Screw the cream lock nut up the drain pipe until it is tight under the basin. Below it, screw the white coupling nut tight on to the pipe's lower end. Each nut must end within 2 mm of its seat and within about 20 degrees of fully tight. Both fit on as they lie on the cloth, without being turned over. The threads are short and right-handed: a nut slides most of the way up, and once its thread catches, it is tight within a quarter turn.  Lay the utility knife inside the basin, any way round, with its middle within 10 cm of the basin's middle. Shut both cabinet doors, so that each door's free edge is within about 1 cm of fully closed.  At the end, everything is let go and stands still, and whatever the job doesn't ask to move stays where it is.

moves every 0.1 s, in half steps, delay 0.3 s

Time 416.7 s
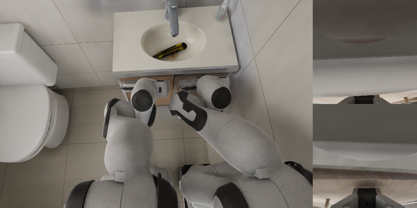C571 R546710353494578562600501509000e554609235 L487711350501579562600500500000e484609233

R500500500500500500500
hold
hold
hold
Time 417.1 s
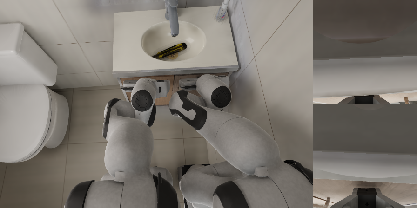C571 R546710353494578562600501509000e554609235 L487711350501579562600500500000e483609232

R501492488 L501492488
R501484476 L501484476
R503466458494500501514 L502464455494500501508
R505448442485500501508 L502446437486500499508
R506432436478502499536 L500432426478500499536
R509422432474504498526 L501422422472500498533
R510426439474504496536 L502426429472500498539
R511434449475506494518 L501432439474500498519
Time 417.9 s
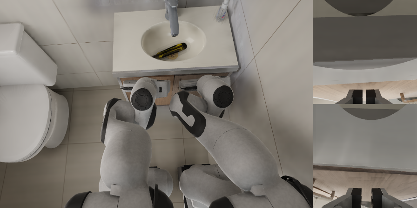C571 R545705349492582557599502511020e549612223 L487706347501582557600499499017e480611222

R511450461479506495520e447540437 L498446452480500500521
R510462472480508496509 L498460463482500500509
R510476484485508495510 L496476470486498499511
R508486490487506495500 L495484478488498499505
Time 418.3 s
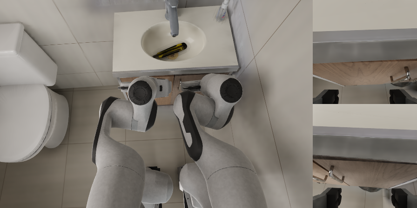C571 R546695340491587548599503512060e541618206 L488696339502588547600499499058e476616206

R507494495489506495500 L496492483490498500505
R507498497491506496500 L495496487492500500500
R508498500491508494500 L496496489494500499500
R508498500493508494500 L494496488494500499500
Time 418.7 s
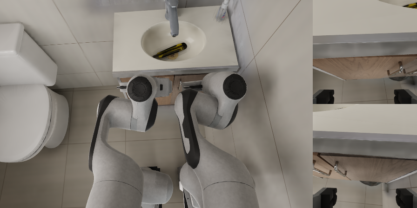C571 R546692338492589545599503512068e537621201 L488693336502590544600499499067e475618201

R508498500493508494500 L494496490494498499500
R508498500493506494500 L496496491
R508498502495506497500 L497496495
R505498503
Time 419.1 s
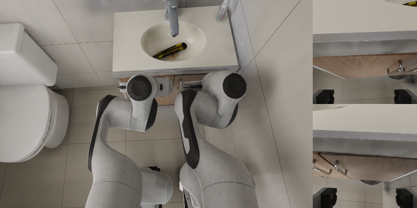C571 R546692338492590544599503512068e537621201 L488693336502591542600498499067e474619201

hold
hold
R500504502
R498504502
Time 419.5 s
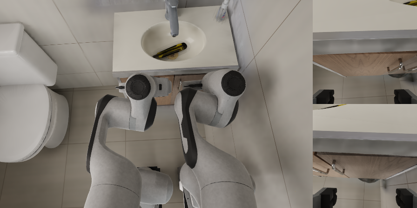C571 R547691338495591542600502509068e536622202 L488692335502591541600498500067e474619200

hold
hold
hold
hold
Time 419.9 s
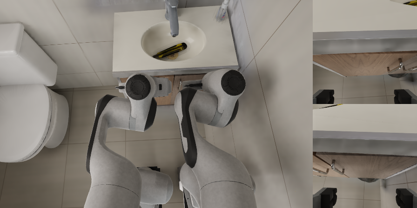C571 R547692338495591541600502508068e536621202 L488692335502591541600498500067e474619200

hold
hold
hold
hold
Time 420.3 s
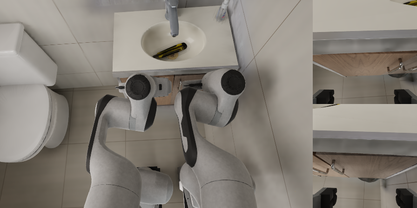C571 R547692338495591541600502508068e536621202 L488692335502591541600498500067e474619200

hold
hold
hold
hold
